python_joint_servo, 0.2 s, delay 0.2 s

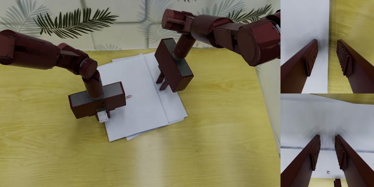R joints -146 -107 -86 76 -151 -52 -112, 547 -113 20, -9 27 -96, -94 -33 0, 22. L joints 158 -102 -106 -81 20 -32 -50, 429 97 26, -1 0 -100, -26 97 0, 28. Camera 62 -17 893, 46 -2 -89, -4 -100 0
right.servo_j([-2.542, -1.862, -1.498, 1.323, -2.642, -0.901, -1.954])
right.gripper.move(0.022)
left.servo_j([2.761, -1.784, -1.856, -1.422, 0.353, -0.560, -0.872])
left.gripper.move(0.028)

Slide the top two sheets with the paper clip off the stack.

right.servo_j([-2.543, -1.862, -1.498, 1.323, -2.641, -0.900, -1.956])
left.servo_j([2.752, -1.781, -1.855, -1.435, 0.355, -0.548, -0.873])
left.gripper.move(0.000)
